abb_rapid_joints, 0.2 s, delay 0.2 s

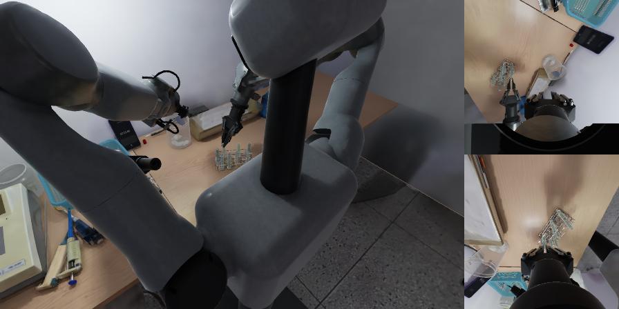R joints 91 40 -138 105 -113 9 53, 409 -206 96, 2 46 -89, -100 3 -1, 10. L joints 90 81 -65 -108 61 -2 -6, 517 -113 250, 49 -59 -64, 87 35 35, 28. Camera -160 258 733, 54 -49 -69, -67 -74 0
T_ROB_R: MoveAbsJ [91.2,40.3,-137.7,105.4,-113.1,8.9,53.4], vmax, fine, tool0;
T_ROB_R: g_MoveTo 9.9;
T_ROB_L: MoveAbsJ [89.5,81.0,-64.6,-108.3,60.9,-2.2,-5.7], vmax, fine, tool0;
T_ROB_L: g_MoveTo 27.6;

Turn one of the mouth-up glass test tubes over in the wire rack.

T_ROB_R: MoveAbsJ [89.1,38.7,-138.2,104.5,-113.8,6.7,53.0], vmax, fine, tool0;
T_ROB_R: g_MoveTo 0.0;
T_ROB_L: g_MoveTo 28.3;
